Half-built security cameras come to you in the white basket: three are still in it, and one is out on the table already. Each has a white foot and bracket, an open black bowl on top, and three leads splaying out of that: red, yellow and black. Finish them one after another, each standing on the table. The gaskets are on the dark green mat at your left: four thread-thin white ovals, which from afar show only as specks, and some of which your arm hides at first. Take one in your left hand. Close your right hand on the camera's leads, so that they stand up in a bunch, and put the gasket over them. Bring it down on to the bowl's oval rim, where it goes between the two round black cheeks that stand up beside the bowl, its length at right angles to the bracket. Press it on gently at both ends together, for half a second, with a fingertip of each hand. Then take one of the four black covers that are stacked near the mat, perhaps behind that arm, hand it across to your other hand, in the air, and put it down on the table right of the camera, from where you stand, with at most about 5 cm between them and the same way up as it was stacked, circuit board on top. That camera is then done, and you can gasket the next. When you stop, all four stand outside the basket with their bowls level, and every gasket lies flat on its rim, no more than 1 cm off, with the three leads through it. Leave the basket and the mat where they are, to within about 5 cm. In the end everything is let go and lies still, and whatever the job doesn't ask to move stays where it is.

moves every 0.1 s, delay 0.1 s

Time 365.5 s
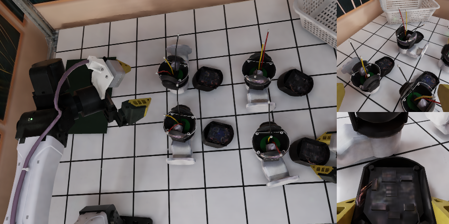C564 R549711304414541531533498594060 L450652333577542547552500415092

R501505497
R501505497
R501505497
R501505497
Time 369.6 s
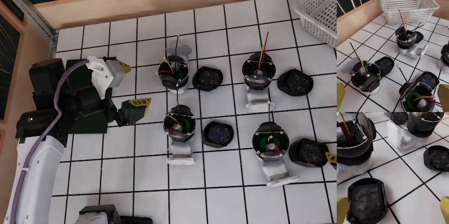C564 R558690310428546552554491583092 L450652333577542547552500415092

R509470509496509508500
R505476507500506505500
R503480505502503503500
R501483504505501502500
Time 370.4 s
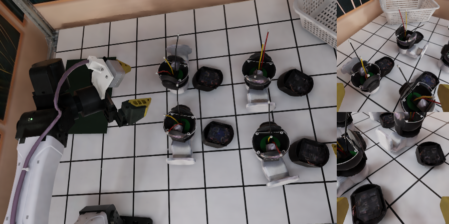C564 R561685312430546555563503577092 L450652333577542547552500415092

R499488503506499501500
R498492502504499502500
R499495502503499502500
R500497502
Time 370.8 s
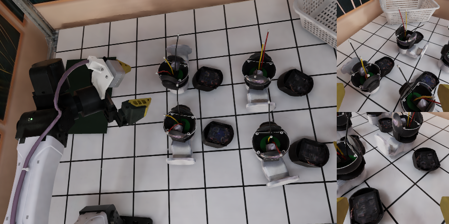C564 R561682312430544557563500577092 L450652333577542547552500415092

R500498502
hold
hold
hold
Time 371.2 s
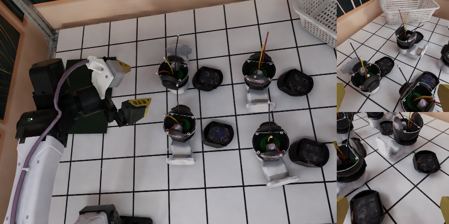C564 R561681312430543557563501578092 L450652333577542547552500415092

hold
hold
hold
hold
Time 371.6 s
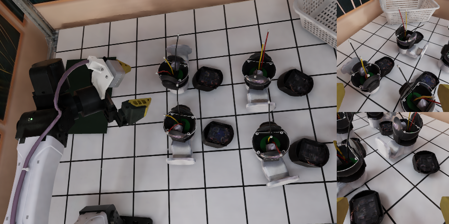C564 R561681313430542557563500578092 L450652333577542547552500415092

hold
hold
hold
hold
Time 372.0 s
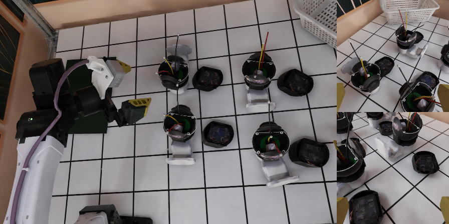C564 R561681313430542557563500578092 L450652333577542547552500415092

hold
hold
hold
hold
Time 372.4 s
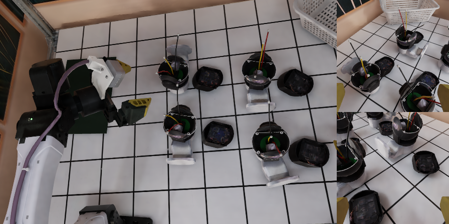C564 R561681313430542557563500578092 L450652333577542547552500415092

done
